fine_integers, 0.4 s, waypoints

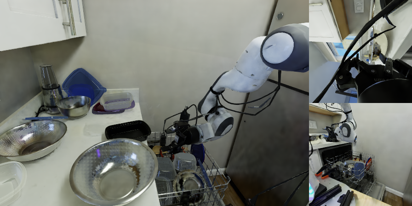R 372 332 116, -24 96 15, -2 15 -99, 78. Camera -110 522 516, 87 -26 -42, -27 -96 4
37160,33179,11574,-14108,-1880,1885,7849

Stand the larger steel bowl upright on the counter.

37681,29957,16470,-14348,-1814,2109,8756
